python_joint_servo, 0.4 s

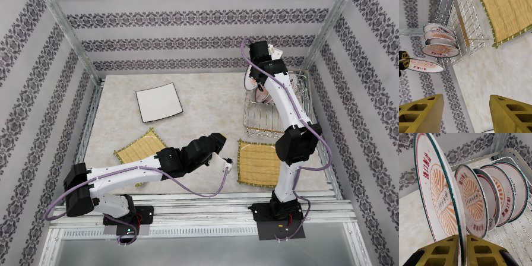R joints 12 113 121 -59 30 35, 500 -272 275, 64 -36 -68, -53 -85 -4, 5. L joints -67 80 63 -15 -20 76, 202 -68 231, 60 -62 -51, -38 34 -86, 41. Camera -160 5 952, 49 0 -87, -2 -100 -1
right.servo_j([0.209, 1.976, 2.114, -1.027, 0.517, 0.609])
right.gripper.move(0.005)
left.servo_j([-1.170, 1.398, 1.092, -0.265, -0.343, 1.322])
left.gripper.move(0.041)

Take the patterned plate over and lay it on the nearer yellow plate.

right.servo_j([0.135, 1.595, 1.723, -0.933, 0.100, 0.739])
right.gripper.move(0.000)
left.servo_j([-1.158, 1.424, 1.105, -0.298, -0.385, 1.307])
left.gripper.move(0.042)
